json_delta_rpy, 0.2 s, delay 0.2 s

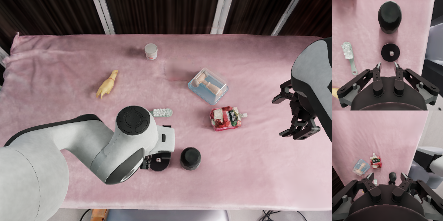R 444 -334 269, 0 26 -97, -100 -1 0, 85. L 405 34 79, 2 0 -100, -100 5 -2, 40. Camera 224 -40 862, 39 1 -92, -3 -100 -2

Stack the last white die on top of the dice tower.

{"left": {"position": {"x": 11.8, "y": 22.7, "z": -4.3}, "rotation": {"roll": -0.2, "pitch": -0.1, "yaw": 0.8}}}
